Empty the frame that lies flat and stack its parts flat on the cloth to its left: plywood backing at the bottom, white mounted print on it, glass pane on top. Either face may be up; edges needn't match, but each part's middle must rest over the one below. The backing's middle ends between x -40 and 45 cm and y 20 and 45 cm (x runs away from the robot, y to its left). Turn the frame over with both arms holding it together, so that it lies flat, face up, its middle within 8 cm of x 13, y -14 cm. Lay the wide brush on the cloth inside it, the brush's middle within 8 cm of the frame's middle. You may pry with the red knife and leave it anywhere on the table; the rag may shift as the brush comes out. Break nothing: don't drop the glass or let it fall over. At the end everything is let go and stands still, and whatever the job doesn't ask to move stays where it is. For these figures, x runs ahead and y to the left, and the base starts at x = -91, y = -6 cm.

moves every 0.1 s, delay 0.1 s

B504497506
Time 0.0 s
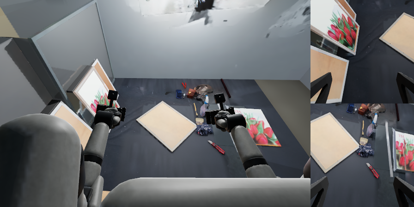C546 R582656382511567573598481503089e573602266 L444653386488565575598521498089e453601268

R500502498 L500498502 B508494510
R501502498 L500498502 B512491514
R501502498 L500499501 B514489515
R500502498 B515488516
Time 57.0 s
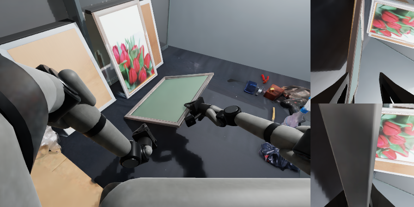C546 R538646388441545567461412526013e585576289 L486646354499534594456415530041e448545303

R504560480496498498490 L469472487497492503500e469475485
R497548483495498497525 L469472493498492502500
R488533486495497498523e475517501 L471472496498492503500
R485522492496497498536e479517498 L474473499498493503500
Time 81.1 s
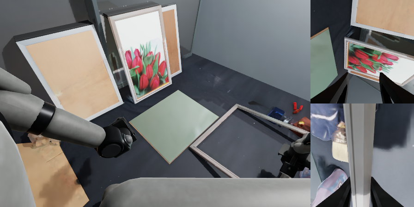C546 R647667312520596481438527574025e618556267 L468630347476542588456415529041e433532287

R482501510498501499490
R480501512
R476501516499501501490
R474501518
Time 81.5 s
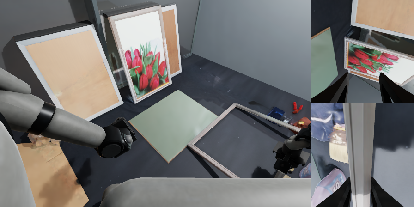C546 R644667314522595477440532573025e616556269 L468630347476542588456415529041e433532287

R474501519500501501490
R475500518
R475499519500501501490
R478499517
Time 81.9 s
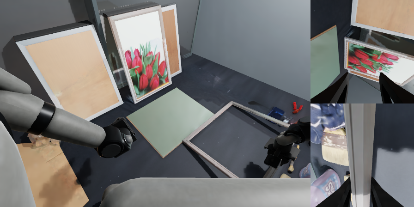C546 R638668318524594475442534574025e615558271 L468630347476542588456415529041e433532287

R479500515
R485500510500500501490
R489499508
R494500503
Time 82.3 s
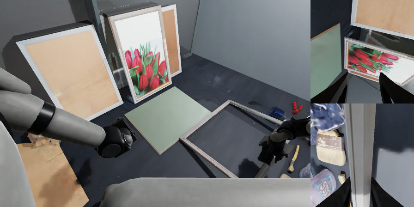C546 R635668321524594474442535574025e614559272 L468630347476542588456415529041e433532287

R498502498
R502510494503500504490
R506518491505500505490
R505522492505500505490
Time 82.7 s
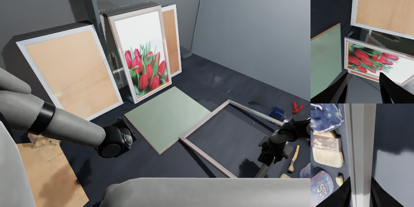C546 R635670321521595478441531575025e614560272 L468630347476542588456415529041e433532287

R504521493504500504490
R499518496503500504490
R498514498503500504490
R497512498503500504490
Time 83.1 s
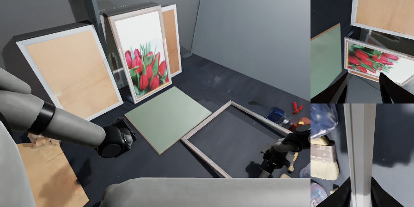C546 R637678318516597484440523576025e612565271 L468630347476542588456415529041e433532287

R497510499502500503490
R498508500502500502490
R498504501
R498504500501500502490
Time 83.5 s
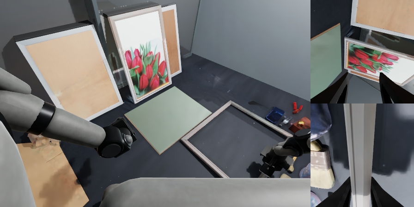C546 R637682318514598487439519577025e611568271 L468630347476542588456415529041e433532287

R498505501
R498507500502500502490
R496506501
R497502500
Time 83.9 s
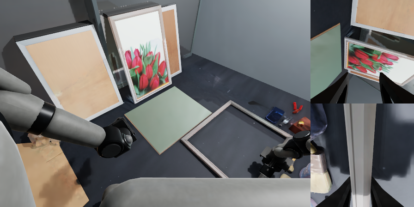C546 R637685318512599489439516577025e610570272 L468630347476542588456415529041e433532287

R497500500
R498499501
hold
R499499500500500501521
R499499500500500501521
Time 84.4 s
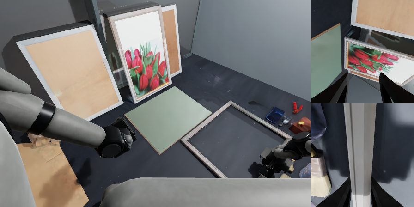C546 R637685317512599489439516577025e609571272 L468630347476542588456415529042e433532287

R499499501500500501518
R499500499
hold
hold
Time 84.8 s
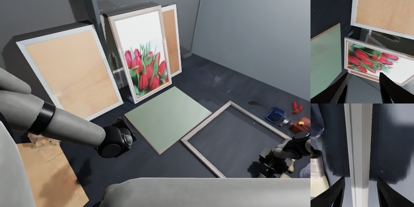C546 R637685318511599489438515577043e609571272 L468630347476542588456415529042e433532287

hold
R501491499
R500482500
R506475499501500498500
R515471497503501497500
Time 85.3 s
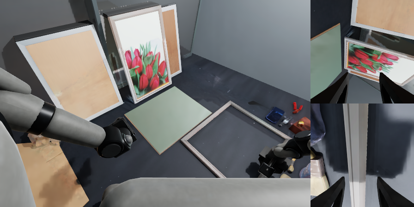C546 R635682318509599490438513577043e612567270 L468630347476542588456415529042e433532287

R524475488505502497540
R531479482508502497540
R535487477508501497532
R536496470506501498513
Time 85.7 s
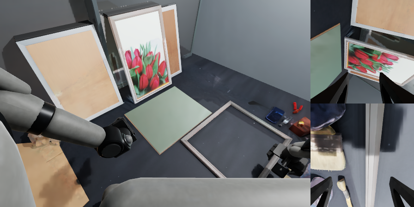C546 R644672316512599501440507580082e619557264 L468630347476542588456415529042e433532287

R532503471506501498505
R529506474507501498500
R517506481503501499500
R506503489
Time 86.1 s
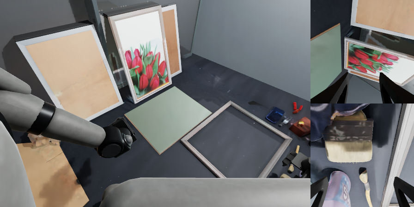C546 R655672307514598511441499581089e621555259 L468630347476542588456415529042e433532287

R501500498
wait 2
R502498500
R502499500
R501499500
hold
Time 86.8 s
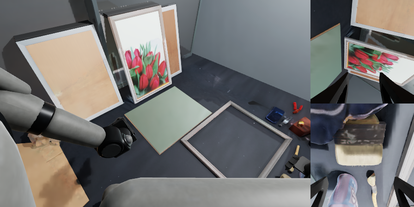C546 R656673305514598510441500581089e621555259 L468630347476542588456415529042e433532287

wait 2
R499502500
R499505498
R499507497
R498508497501500500500
R498507497
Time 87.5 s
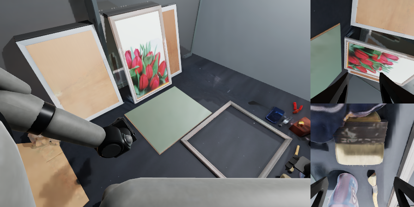C546 R657674305515598510441500581089e621556259 L468630347476542588456415529042e433532287

R499507497
R500507499
R499509498
R498510497
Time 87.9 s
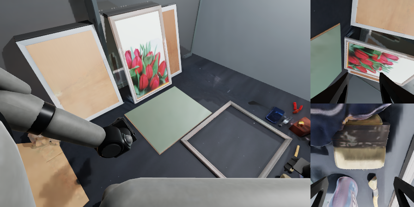C546 R657676305515598511441500581089e620558259 L468630347476542588456415529042e433532287

R498508497
R497507498
R498508498
R498509497
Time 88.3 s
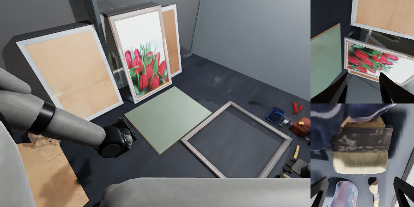C546 R657679305516598511441500581089e619561260 L468630347476542588456415529042e433532287

R497510496
R496508497
R497507498
R498508498
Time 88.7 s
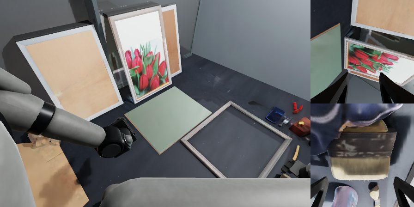C546 R657682304516598511441500581089e618564260 L468630347476542588456415529042e433532287

R498509497
R496510497
R496508497
R497505497
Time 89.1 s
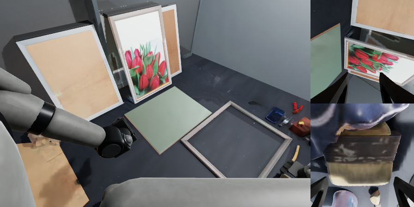C546 R657684305516598511441500581089e616567261 L468630347476542588456415529042e433532287

R498504497
R498504497
R497505497
R497505497
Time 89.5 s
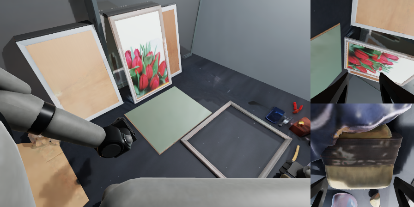C546 R657686305516598511441500581089e615569262 L468630347476542588456415529042e433532287

R498504497
R498504497
R498504497
R497505497
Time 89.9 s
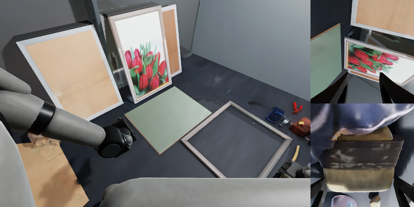C546 R657686305516598511441500581089e615570262 L468630347476542588456415529042e433532287

R498505497
R497504497
R497504497
R497504497
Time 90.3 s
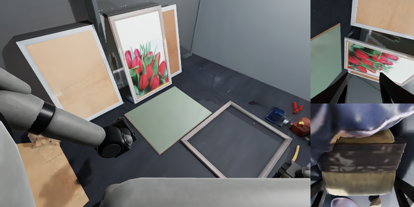C546 R657687305516598511441500581089e614571262 L468630347476542588456415529042e433532287

R500500500
hold
hold
R499501498
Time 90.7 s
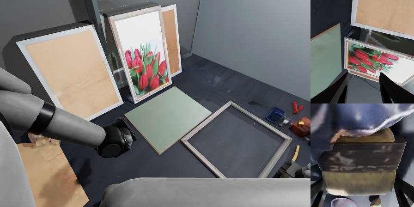C546 R657687305515598511441500581089e614571263 L468630347476542588456415529042e433532287

R499500497
R498499498
R496499496
R493499496
R494499494
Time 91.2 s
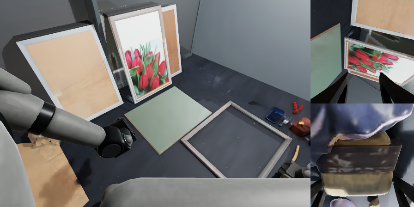C546 R656687305514598512441499581089e614570262 L468630347476542588456415529042e433532287

R497500493
R499500495499500499460
R500500497500500499460
R499500498500500500460
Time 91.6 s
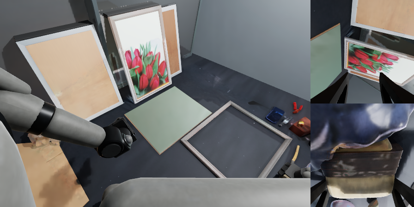C546 R655687304515598512441499581080e616569261 L468630347476542588456415529042e433532287

R499500498500500500460
R499500497499500500460
R499500498
hold
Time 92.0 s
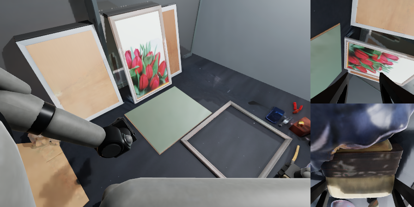C546 R655687304515598512441499581080e616568261 L468630347476542588456415529042e433532287

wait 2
R500490504
R501480509
R503478514502506499490
R506477521504512498490
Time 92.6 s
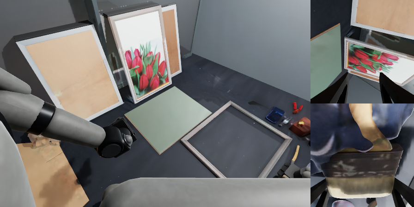C546 R653685303514599510442500582080e617566260 L468630347476542588456415529042e433532287

R502482521503514499490
R498484522502514500490
R495483528503515500490
R493483532504516499490
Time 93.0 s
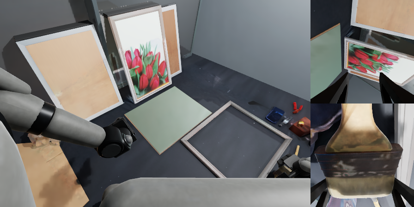C546 R653679311517598509461498592080e619561261 L468630347476542588456415529042e433532287

R489484534504517499490
R485487534503517500490
R483489535504517500490
R478492537504517501490
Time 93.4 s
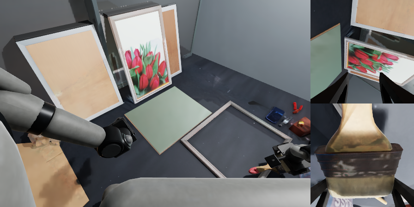C546 R650674322521598507485496599080e618559263 L468630347476542588456415529042e433532287

R476494536504517501490
R476496535504517500490
R477497535505517500490
R477499534505517501490
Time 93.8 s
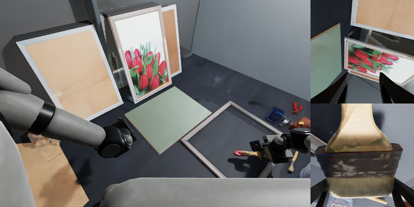C546 R641674332523597504511493599080e615564267 L468630347476542588456415529042e433532287

R480502529504518501490
R483505525504518500490
R486508520504518500490
R487509517503517501490
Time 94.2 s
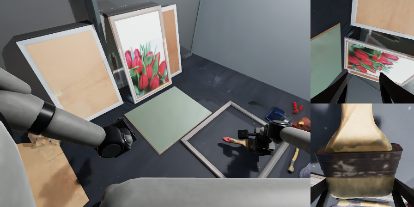C546 R633677342524597503535488593080e608571273 L468630347476542588456415529042e433532287

R493504512502511501490
R497504509502505500490
R501505508502503499490
R503506506502503498490
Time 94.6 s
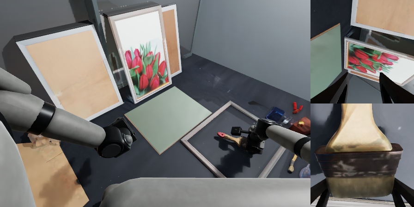C546 R629681345522598501548488587080e602576277 L468630347476542588456415529042e433532287

R500504507
R497504509502501500490
R499504508
R502502507502501499490
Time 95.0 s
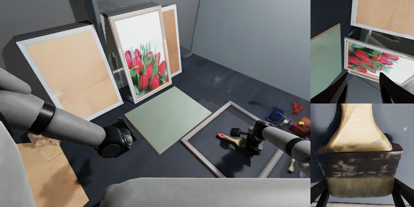C546 R629685345522597500551488585080e598579280 L468630347476542588456415529042e433532287

R500501509502501499490
R500499508
R499498507
R500498506
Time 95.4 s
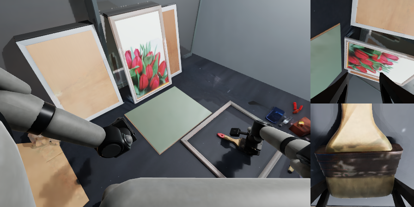C546 R629686345523597500552488585080e595580282 L468630347476542588456415529042e433532287

R499498506
R499498506
R499497505
R499497505
R501497506
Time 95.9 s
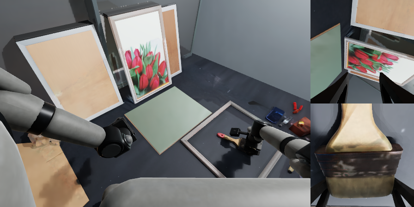C546 R629686346523597500552487585080e594580282 L468630347476542588456415529042e433532287

R500498503
R500499502
hold
hold
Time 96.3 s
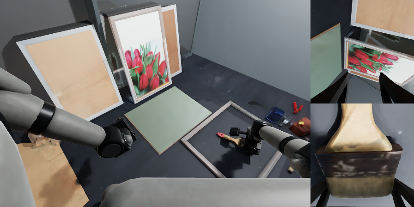C546 R629686346523597501552487585080e594580283 L468630347476542588456415529042e433532287

hold
hold
R500499501501500500514
R500499501501500500512
R502498500501500500511
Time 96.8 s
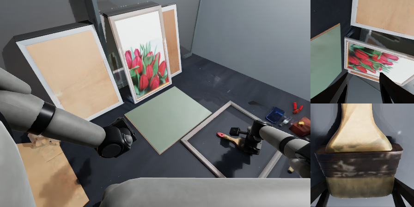C546 R629686347524597501552486585083e594580283 L468630347476542588456415529042e433532287

hold
hold
R502500498
hold
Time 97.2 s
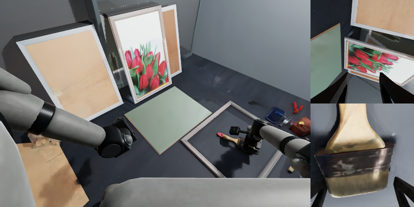C546 R629685348523597503552486584089e595579282 L468630347476542588456415529042e433532287

R499488499
R500476498
R507464495
R513459490
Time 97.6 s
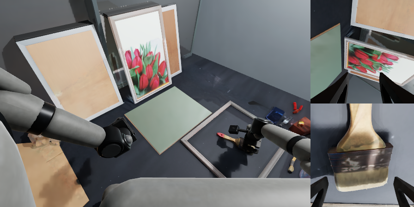C546 R627680347522598503551486585089e601576278 L468630347476542588456415529042e433532287

R514456485
R514454482
R515459478
R517464476
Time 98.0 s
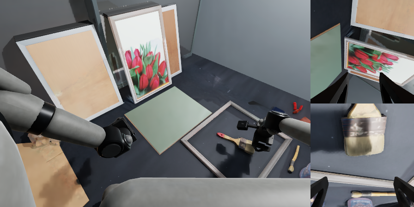C546 R629664341521598503551487585089e613564270 L468630347476542588456415529042e433532287

R512479485
R507492495
hold
hold
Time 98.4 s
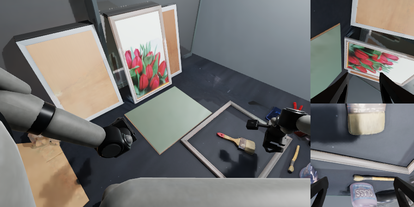C546 R633656336523597502552486584089e618556266 L468630347476542588456415529042e433532287

hold
hold
hold
hold
hold
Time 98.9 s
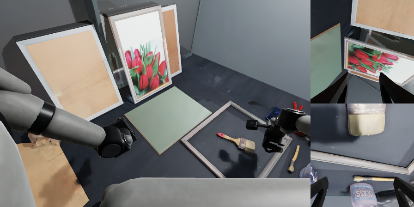C546 R633657336523597503552486584089e618556266 L468630347476542588456415529042e433532287

hold
hold
hold
hold
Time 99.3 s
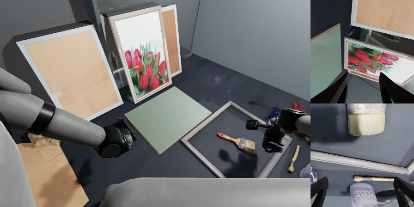C546 R633657336523597503552486584089e618556266 L468630347476542588456415529042e433532287

hold
hold
